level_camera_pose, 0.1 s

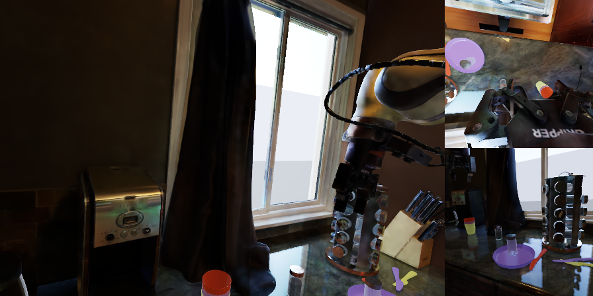R 307 178 522, -18 98 -9, -82 -20 -54, 88. Camera 525, 1 10 100, 100 -8 0
R577544381482598491418480446088

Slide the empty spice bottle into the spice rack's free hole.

R587548388485599492420483442088
